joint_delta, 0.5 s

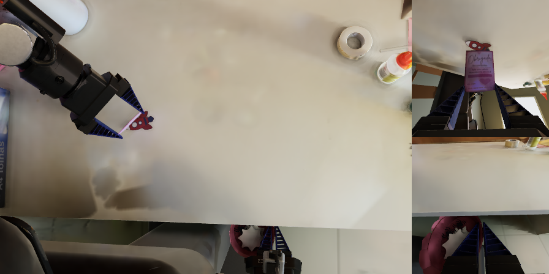R joints 47 -28 39 -80 -42 -47 -114, 26 -242 -48, 85 1 -53, 1 -100 0, 11. L joints -52 48 -56 -87 103 78 2, 261 66 107, -40 -46 -79, 75 -67 1, 70. Camera 176 -210 842, 7 15 -99, 1 -99 -15

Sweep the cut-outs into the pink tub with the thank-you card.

R500500500500500500500489 L482471510661530555630460
